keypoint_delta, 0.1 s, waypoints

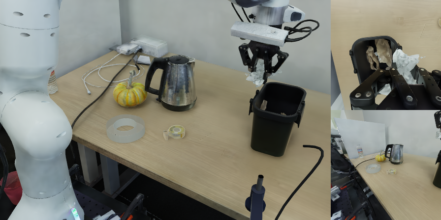R 266 462 876, 0 100 0, -82 0 57, 32. Camera 695, 0 55 84, 100 1 0

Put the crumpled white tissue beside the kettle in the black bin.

R531505486475500518527500481
